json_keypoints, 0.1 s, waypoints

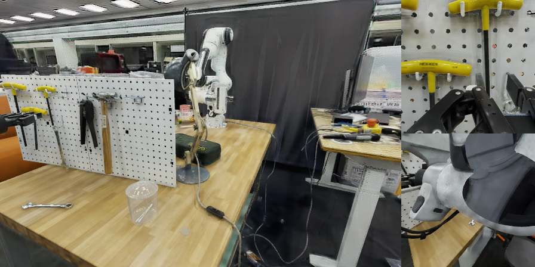R 505 464 264, 96 26 3, 27 -96 -3, 34. Camera 170 -492 444, 82 49 -30, 52 -86 1
{"arm": {"points": [388.8, 432.0, 260.2, 497.4, 489.7, 264.8, 511.6, 437.9, 263.3]}}

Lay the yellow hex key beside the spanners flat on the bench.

{"arm": {"points": [383.2, 438.0, 305.8, 492.7, 494.1, 305.1, 506.2, 441.9, 305.1]}}
